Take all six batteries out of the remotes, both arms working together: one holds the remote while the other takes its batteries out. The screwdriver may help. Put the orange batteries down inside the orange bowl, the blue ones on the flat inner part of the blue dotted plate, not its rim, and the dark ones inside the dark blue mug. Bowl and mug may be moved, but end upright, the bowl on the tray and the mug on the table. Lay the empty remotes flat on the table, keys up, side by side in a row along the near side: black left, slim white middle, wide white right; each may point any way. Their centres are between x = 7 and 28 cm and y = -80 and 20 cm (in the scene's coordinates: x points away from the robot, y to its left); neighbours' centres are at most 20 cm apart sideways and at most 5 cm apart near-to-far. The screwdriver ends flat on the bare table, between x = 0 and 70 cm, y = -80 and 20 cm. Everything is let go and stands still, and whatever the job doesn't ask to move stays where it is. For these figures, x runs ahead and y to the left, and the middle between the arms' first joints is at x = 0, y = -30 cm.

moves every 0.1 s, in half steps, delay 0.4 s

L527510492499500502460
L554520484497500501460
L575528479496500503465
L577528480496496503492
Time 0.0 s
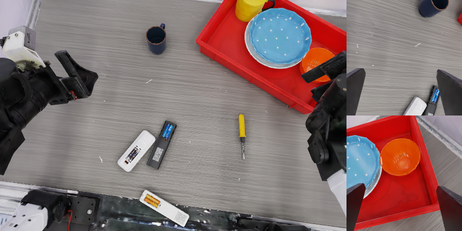C577 R601633303562535570570517430088 L446635305520556581593463502088

L570526488499490502495
L567524490499488502500
L567524493500486500500
L569520494502486501500
L570516497503486499500
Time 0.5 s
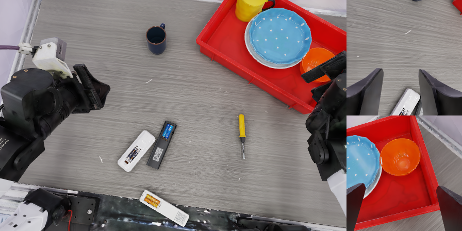C577 R601633303562535570570517430088 L459640299523559577594466498043

L573512496504486497500
L573506499505486496500
L577496501507486495500
L583490502508486493500
L587488504508486493500
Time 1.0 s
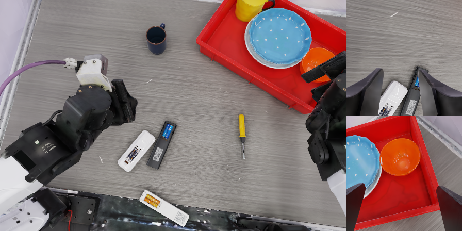C577 R601633303562535570570517430088 L474649293521565573596471498043

L585492503508486493500
L584496500507488495500
L583500497506488494500
L582498496505488496500
L583500495504488497500
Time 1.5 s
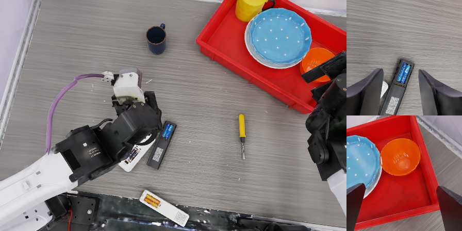C577 R601633303562535570570517430088 L490655289519567572596473499043

L579504493503490499500
L575508491503490499500
L574512490502490501500
L575512488501490503500
L575510488501490503500
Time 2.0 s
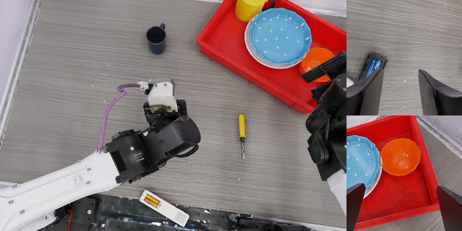C577 R601633303562535570570517430088 L507659285519568571596473500043

L576512486501492503500
L572514484500492504500
L571514486502492505500
L571516486502492505500
L568516484501492507500
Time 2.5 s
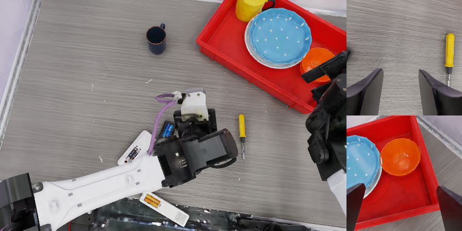C577 R601633303562535570570517430088 L524665281518570569596474501043

L559516487501492507500
L539508491502492505500
L526506494503494506500
L520502497503494506500
L527498501503494506500
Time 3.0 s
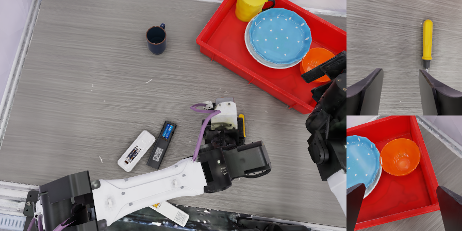C577 R601633303562535570570517430088 L541670277518572568597475502043

L523500499503494506500
L515502497505494507500
L506502497505494507500
L505500498505496507500
L508496502506496506500
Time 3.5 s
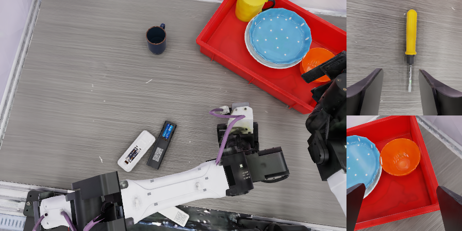C577 R601633303562535570570517430088 L550673274517573566597475503043

L509496505506496506500
L507496504504494505500
L500496504506494506500
L494494503506496506500
L491492504506496506500
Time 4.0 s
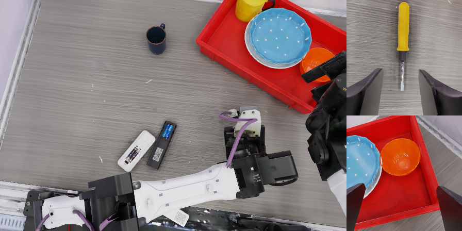C577 R601633303562535570570517430088 L554675273516574566597477503043

L492492507507496504500
L492490507507496504500
L492490507507496504500
L494490506505496503500
L497492505
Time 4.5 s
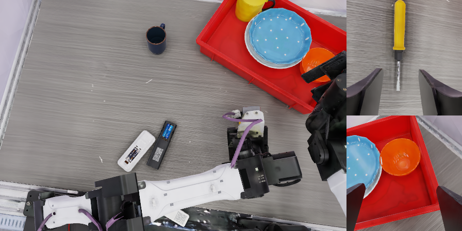C577 R601633303562535570570517430088 L555675272515574565597477504043

L498496504
hold
L498506499
L501506498
L501504498
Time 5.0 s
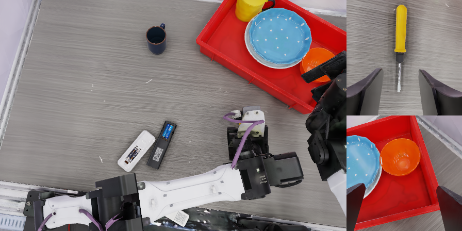C577 R601633303562535570570517430088 L554673273513573568597478505043

hold
hold
hold
hold
L507516492499504497485
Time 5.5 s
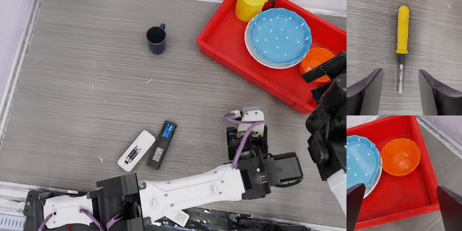C577 R601633303562535570570517430088 L554674274512572568598479505043

L512534486499506497485
L518552480499508497489
L521562477499508497500
L521558482499508497500
L513556489
L507546495
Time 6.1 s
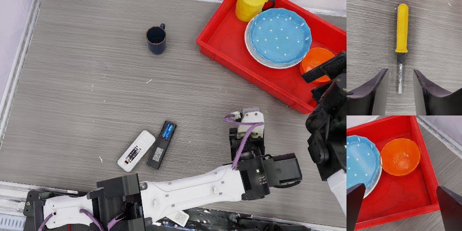C577 R601633303562535570570517430088 L555676273513572568598479504029

L503536499
L504530500
L501530498
L498526499
L496524498
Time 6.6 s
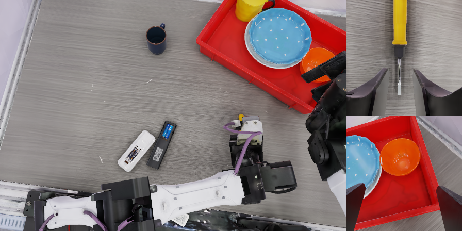C577 R601633303562535570570517430088 L557684270515572568597478502029

R479498489500488509460 L496522498498504504472
R457494479499474518460 L496518498498504504472
R437490468499464527466 L496518498498504504482
R427484463503458533493 L496518498
R420488463502456535500 L496516498
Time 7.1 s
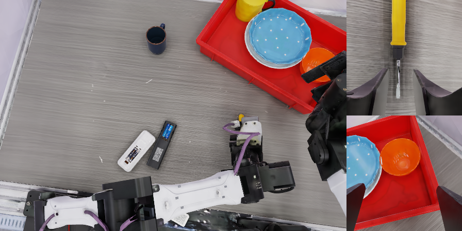C577 R601633303562535570570517430083 L558686270516572568597476502023

R418500462497454535500 L496514498
R418506462494452536500 L498486495
R417506460494452536500 L498456492
R415502459496452537500 L495428493499506497500
R413498460496452537500 L491400495499510493500
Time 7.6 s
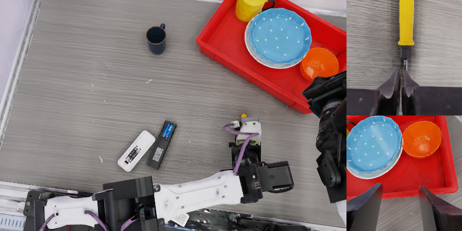C577 R591630298541541582579529446044 L557687270516572568597477501000

R416496462497452535500 L492372502499522481500
R418494462497454535500 L485346510499530472500
R435496469498462529500 L498354512498528470500
R433494468498462529500 L503352524504530463500
R429492466500460530500 L500364530508534464500
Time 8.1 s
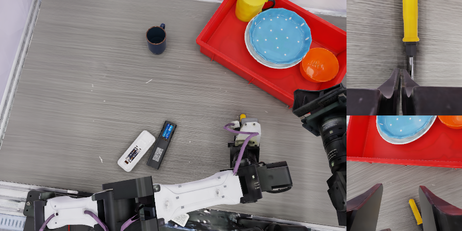C577 R579630292510548587583544466044 L555687269515574566598482498000

R442492473500468525500 L490400519508530473500
R437488468501464528500 L489388517512534470500
R434484467501462528500 L490370518515536463500
R445486471501468523500 L492386514514530466500
R438484467502464526500 L485376515520530463500
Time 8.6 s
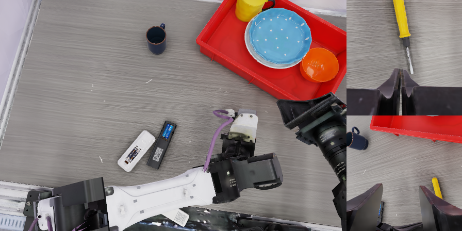C577 R568630287483548586580557483044 L549671269533572560594472481000

R433484464503462529500 L485370515526532460500
R424482456502456535500 L465378506530538462500
R419478456503454536500 L459370508533538461500
R437472468505464528500 L483378511527530462500
R440468472509464525500 L487386507531526464500
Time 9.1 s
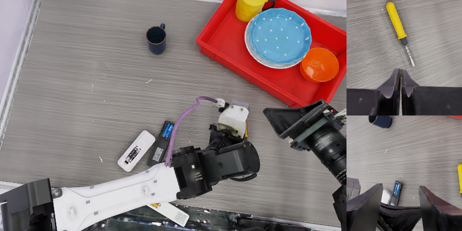C577 R559629282462545581573568496044 L544660270551565556586465463000

R442468473510466524500 L487402502531524467500
R441472470510464524500 L476418498529522472500
R453474477508472518500 L484418505523516474500
R470474484509480514500 L492410507522514471500
R481476492509486509500 L493416505521514473500
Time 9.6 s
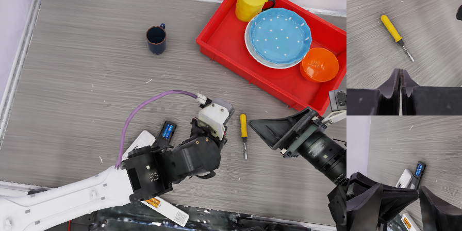C577 R550629277441539571560580506044 L535649271568550553573461443000

R487480495508490507500 L487428502520512476500
R488484496509492505500 L487428502517510477500
R490486497507492504500 L491428504517510477500
R492488498505494503500 L489430503517510477500
R493492496504496500500 L489432503516510479500
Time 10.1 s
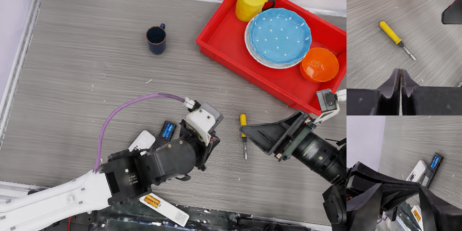C577 R544627274431533565553584512044 L530645270575541551565464433000

R496494498 L489434503514508478500
R498496499 L496436503511506479500
L500440504509504480500
L503444504507502483500
L503446504507502483500
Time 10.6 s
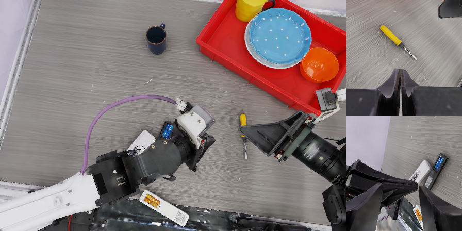C577 R543626274429531563551585516044 L527643270579535550561466428000

L502448505506502485500
L502448505506502485500
L500452504506502485500
L503460504505500487500
L504476502502500492500
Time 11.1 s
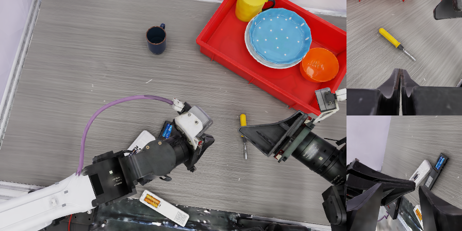C577 R543626274429530563550585516044 L527641270581533549559467426000

L504494500
L503504499
L503504499
L503504499
L502504501
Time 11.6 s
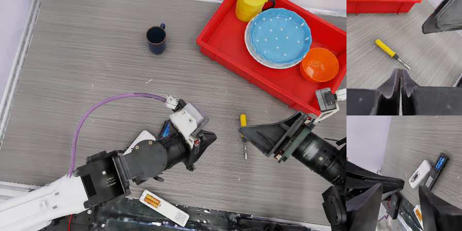C577 R543626274429530563550585517044 L527634270583525550556465425000

hold
hold
hold
hold
hold
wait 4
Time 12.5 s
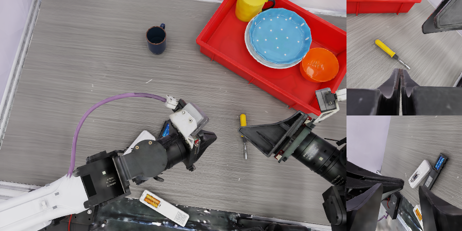C577 R543626274429530563551584517044 L527634270583525550556465425000

hold
hold
hold
hold
hold
R522486510 L518522501493490505536
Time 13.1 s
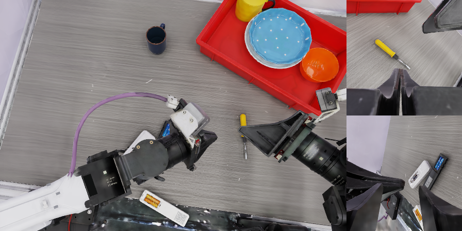C577 R543626274429531563551584517044 L527635270583526550556465425000

R546470520 L535544503485478510536
R544470519 L535544503487478511530
R552468517 L537558499483472514500
R548474508495490504500 L535558503483466516500
R538476502495488504500 L528542506487468511500
R545470509497490505500 L531552505483466514500
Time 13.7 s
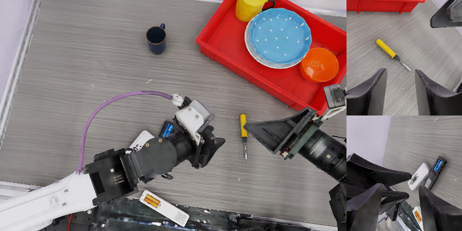C577 R547622277431530566552584517044 L531638272580530552560463429035

R543472505495488504500 L527562505483462516500
R536476501496490507500 L521548507486468513500
R521488495497492505500 L526560503484466517500
R498504483496490507500 L524568502482462520500
R491506484495490509500 L538572505480456521500
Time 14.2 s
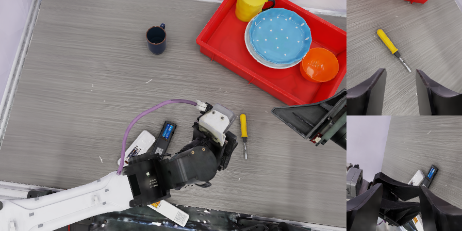C577 R558615282432531566553583516044 L539647272569541560573462443036

R493502487496492507500 L540584501478454524500
R494502490496494507500 L511570497483464523500
R494502490496494507500 L499566497485466524500
R497500494497494505500 L492558498486468522500
R497502496 L504550500489468521500
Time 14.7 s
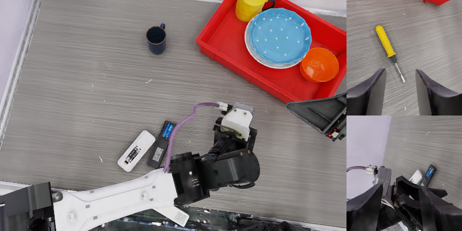C577 R562613283431531565553583517044 L550656273553553566585462463036

L498546495492476519500
L487548491493480521500
L481542490493482521500
L489532494495482518500
L489530494498484517500
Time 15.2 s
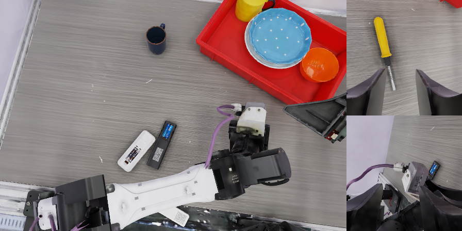C577 R561613282428530562550585517044 L558666275537564568592465483036

L483532493499486518500
L483530493499488518500
L486528492499490518500
L488526493500490516500
L483522493500492516500
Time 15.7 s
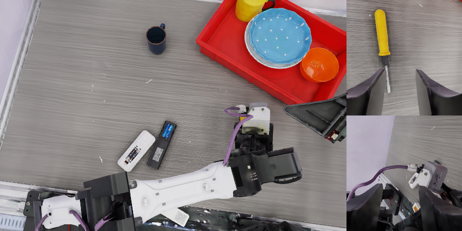C577 R561613282428530562550585517044 L560671275527570566595469493036

L477520492503494515500
L475514491504496514500
L477510492505498512500
L481508492505498512500
L481508494505498512500
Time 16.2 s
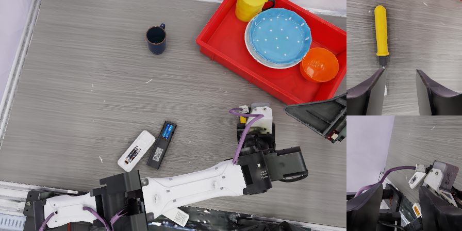C577 R561613282428530562550585517044 L562674275522572565596471499036

L483508493505498512500
L488506496505500507500
L493504501
L498504504
L498504504
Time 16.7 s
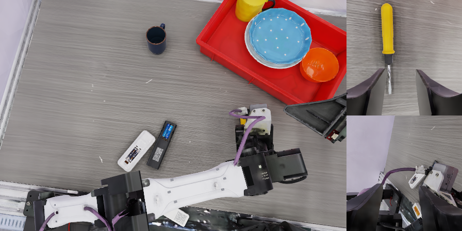C577 R561613282428530562550585517044 L560675274519573566597475500036

L498504504
L499506502
L499506502
hold
hold
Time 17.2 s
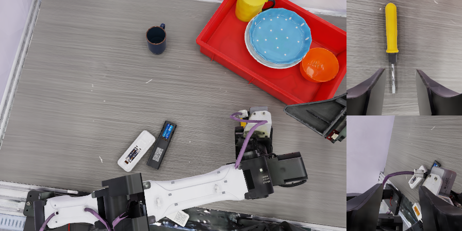C577 R561613282428530562550585517044 L559675273517572567597477500036

L503498499
L503496499
hold
L501496498
L501496498
L500514491498498499488
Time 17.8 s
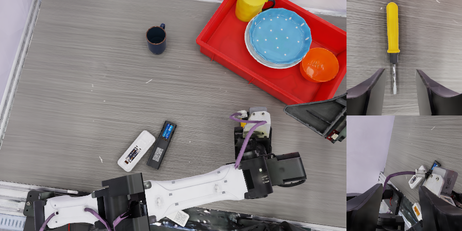C577 R561613282428530562550585517044 L559676273517572567597477500036

L497530485498498499488
L497532485498496499491
L500534484
L509522484499496493500
L509524487501496494500
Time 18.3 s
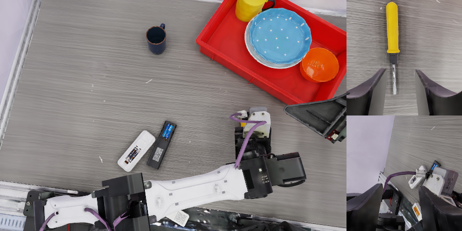C577 R561613282428530562550585517044 L559677273517572567597477500029

L506526489500496496500
L508522493500494496500
L508524498500494496500
L504526497
L504526497
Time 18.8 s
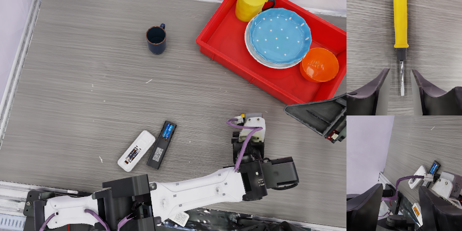C577 R561613282428530562550585517044 L558683271516573567598479500024

L501526498
L501526498
L499524497
L501520498
L501516498
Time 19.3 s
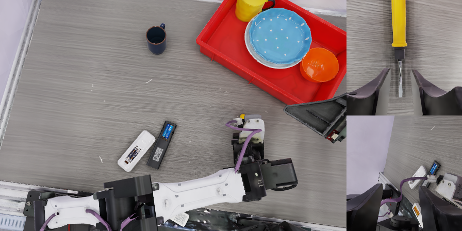C577 R561613282428530562550585517044 L559685271517573567597477500024

L499516497
L499514497
L501512498
L499512497
L499510497
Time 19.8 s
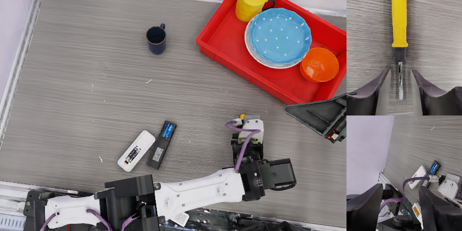C577 R561613282428530562550585517044 L559686271517573567597477500024

hold
hold
hold
hold
L500506500499502502489
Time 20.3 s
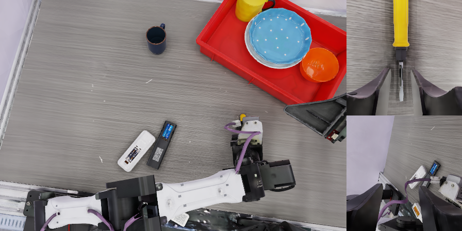C577 R561613282428530562550585517044 L559688270516572568597477502024

L500508500499502502489
L501510498499502502492
L501512498
L501512498
L501512498
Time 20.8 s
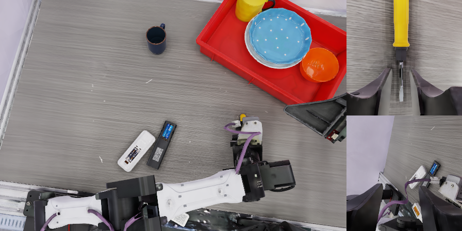C577 R561613282428530562550585517044 L559688270516572568597477502018

L499510497
L499512497
L499512497497502501486
L497510496497502501486
L497510496497502501493
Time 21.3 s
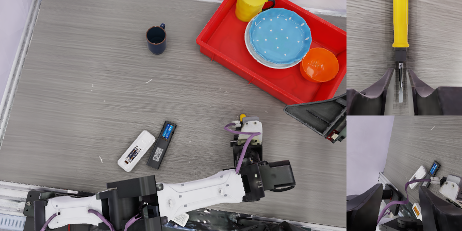C577 R561613282428530562550585517044 L559688271516571568597476502014

L496508495
L494508494
L493508496495502504500
L494508494495502504498
L492508493495502504498
